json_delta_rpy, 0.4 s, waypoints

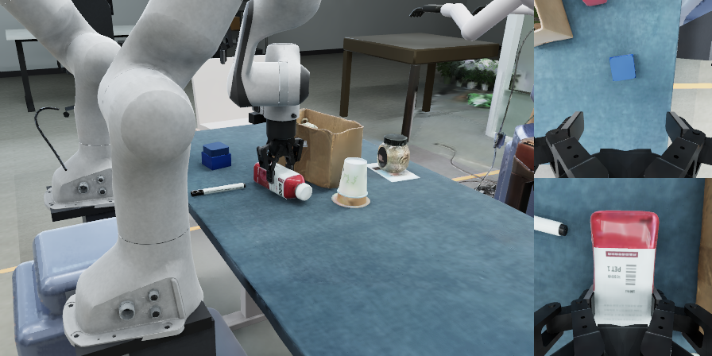R 409 95 44, 0 0 -100, 98 19 0, 50. L 319 370 297, 0 0 -100, -100 -1 0, 85. Camera -143 -932 518, 41 83 -38, 90 -44 1

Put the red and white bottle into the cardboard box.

{"right": {"position": {"x": 3.8, "y": 1.5, "z": 85.8}, "rotation": {"roll": 0.1, "pitch": 0.2, "yaw": 1.2}, "grip": 0.12}, "left": {"position": {"x": -0.2, "y": 0.2, "z": 0.2}}}
